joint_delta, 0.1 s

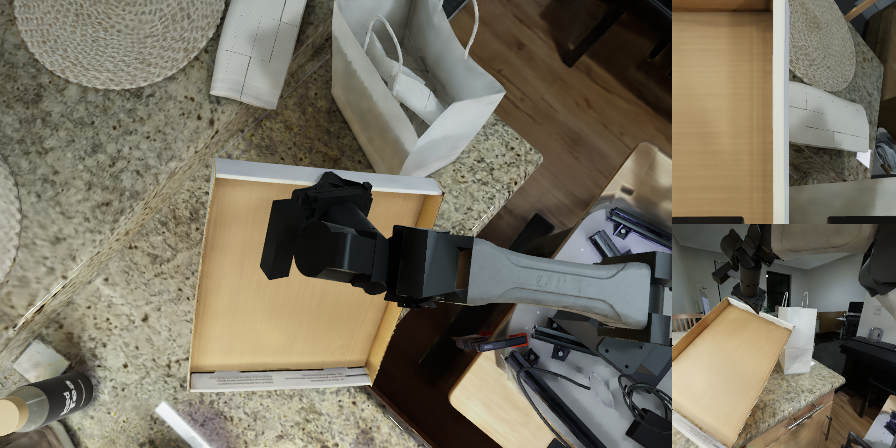R joints 31 130 133 -48 35 -21, 526 188 324, 79 -19 -58, 29 -72 63, 7. Camera 422 309 1066, 8 -11 -99, -78 -63 0

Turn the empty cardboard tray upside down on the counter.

R522437485568548420493
